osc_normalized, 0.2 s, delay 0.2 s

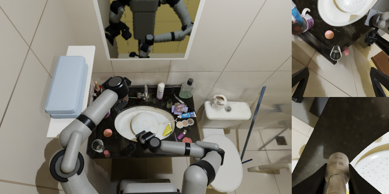R 309 15 44, -4 4 -100, 86 51 -1, 29. L 402 155 411, 0 -2 -100, -69 -72 1, 89. Camera -4 27 1196, 49 -3 -87, -3 -100 1

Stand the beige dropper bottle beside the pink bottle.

[-0.049, 0.183, 0.014, 0.000, 0.000, 0.000, 0.60, 0.000, 0.000, 0.000, 0.000, 0.000, 0.000, -0.97]
